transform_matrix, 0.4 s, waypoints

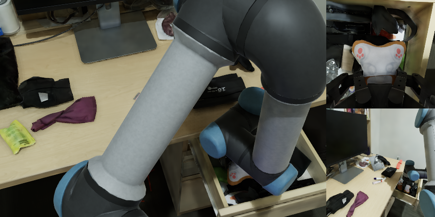R 305 -356 -134, 0 -1 -100, 0 100 -1, 56. Camera -194 32 851, 60 -19 -78, -30 -95 0
matrix: -1.000 0.004 -0.002 0.305 0.004 1.000 -0.007 -0.356 0.002 -0.007 -1.000 -0.134; gripper: 0.056

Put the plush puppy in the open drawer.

matrix: -1.000 0.002 -0.001 0.308 0.002 1.000 -0.008 -0.355 0.001 -0.008 -1.000 -0.140; gripper: 0.016
